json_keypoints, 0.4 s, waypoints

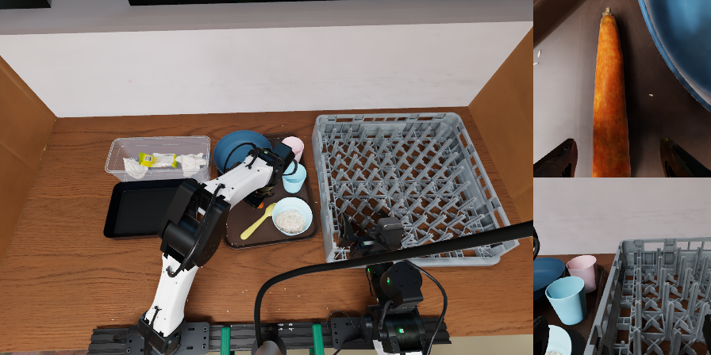R 243 -232 200, 99 9 -8, 9 -99 -7, 91. L 390 43 47, 22 26 -94, 82 -57 4, 50. Camera -13 2 849, 50 -1 -87, -3 -100 -1
{"right": {"points": [123.6, -242.8, 209.6, 237.9, -176.2, 204.1, 247.6, -287.0, 196.4]}, "left": {"points": [363.4, 11.8, 159.8, 418.8, 23.3, 48.4, 361.8, 63.1, 45.8]}}

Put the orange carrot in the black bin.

{"right": {"points": [123.6, -242.8, 209.6, 237.9, -176.3, 204.3, 247.6, -286.9, 196.4]}, "left": {"points": [364.6, 15.0, 130.9, 417.1, 31.4, 18.8, 360.3, 71.0, 19.4]}}
